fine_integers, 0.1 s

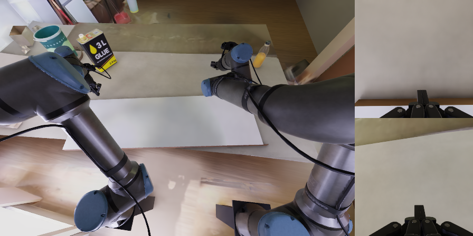R 784 -152 149, 62 13 -77, 0 -99 -17, 0. L 611 624 53, 0 -1 -100, 11 -99 1, 1. Camera 72 -6 758, 49 9 -87, 10 -99 -5
78432,-15230,14883,-28134,792,-9865,48,61132,62373,5256,31307,1789,-9,64

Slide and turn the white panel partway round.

68206,-5872,12681,-28502,49,-7239,10,61141,62366,5235,31306,1789,-7,7
